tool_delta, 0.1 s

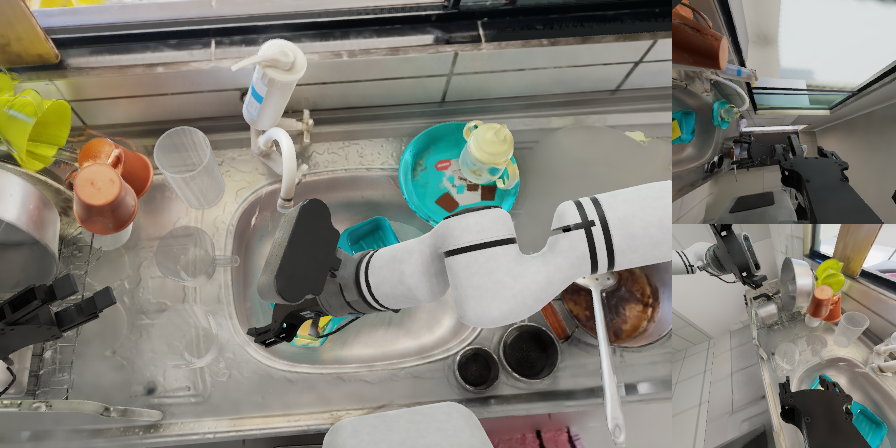R -82 705 147, -60 80 4, 26 14 96, 61. L -234 540 124, 89 -15 43, -14 -99 -7, 62. Camera 928, 0 94 34, 100 0 0

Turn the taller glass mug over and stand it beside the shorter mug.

done
